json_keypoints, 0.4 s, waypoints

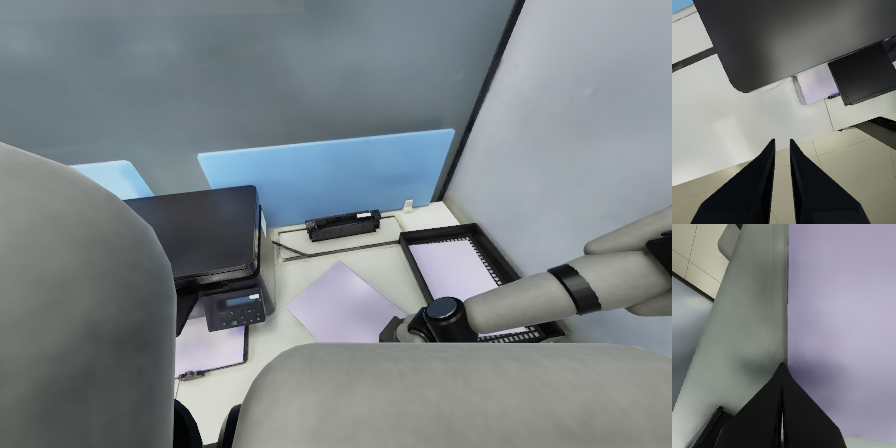R 228 -95 13, -10 -6 -99, 69 72 -11, 0. L 189 569 333, 25 -3 -97, -15 -99 -1, 14. Base. Camera 66 59 637, 69 0 -72, 0 -100 0
{"right": {"points": [239.6, -87.7, 131.9, 221.0, -102.4, 13.8, 234.7, -88.0, 11.6]}, "left": {"points": [158.5, 572.7, 449.4, 186.4, 552.2, 333.2, 191.5, 586.3, 333.6]}, "base": [0.0, 0.0, 0.000]}

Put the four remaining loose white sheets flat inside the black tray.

{"right": {"points": [244.4, -79.3, 176.3, 222.2, -97.2, 58.5, 244.9, -72.6, 55.3]}, "left": {"points": [158.4, 572.7, 449.3, 186.4, 552.4, 333.2, 191.5, 586.1, 333.5]}}
